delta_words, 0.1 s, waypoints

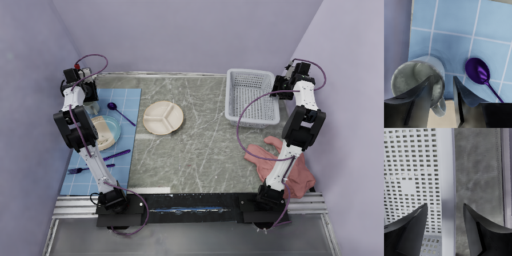R 455 846 695, -5 80 59, 98 16 -14, 52. L -496 880 689, -9 77 63, 99 -1 16, 28. Camera 970, 2 86 50, 100 -2 0

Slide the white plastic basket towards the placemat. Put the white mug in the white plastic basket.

R down 13 away 3 tipaway 1 ccw 1 tipright 1 open 1 L left 1 down 5 away 1 tipaway 1 open 1
